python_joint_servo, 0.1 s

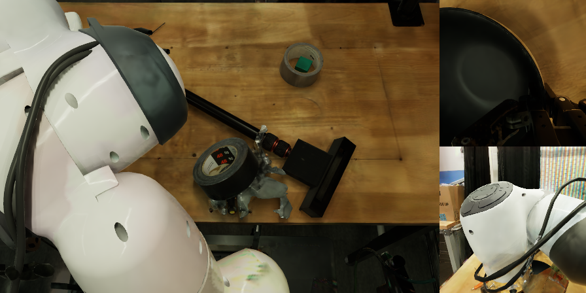R joints 39 21 -2 -113 -12 119 68, 456 292 34, -8 -33 -94, 39 86 -33, 6. Camera 3 -22 817, 41 3 -91, 7 -100 0
arm.servo_j([0.684, 0.363, -0.029, -1.977, -0.215, 2.077, 1.185])
arm.gripper.move(0.006)

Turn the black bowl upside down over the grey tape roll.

arm.servo_j([0.683, 0.358, -0.027, -1.979, -0.216, 2.073, 1.187])
arm.gripper.move(0.000)
